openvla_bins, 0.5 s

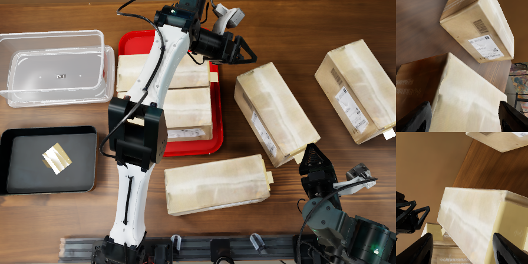R 258 50 744, 0 -82 57, 44 52 74, 51. L 117 -182 822, 87 21 44, 41 18 -90, 56. Camera 920, -2 -30 -95

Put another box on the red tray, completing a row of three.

129 128 128 128 128 129 136 128 128 128 128 128 128 150
